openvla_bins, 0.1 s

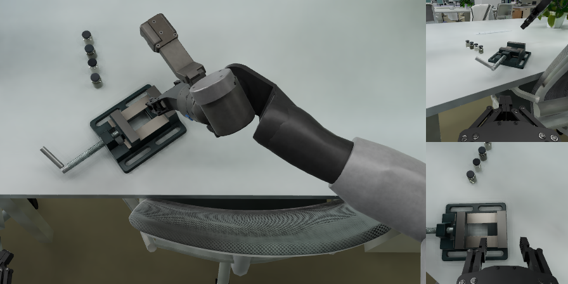R -84 -88 841, -38 -15 91, 79 -56 23, 49. L -345 188 775, 46 -80 38, 89 43 -17, 0. Camera 867, 0 -38 -93

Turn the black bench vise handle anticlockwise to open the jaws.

128 128 129 128 128 128 176 128 128 128 128 128 128 0
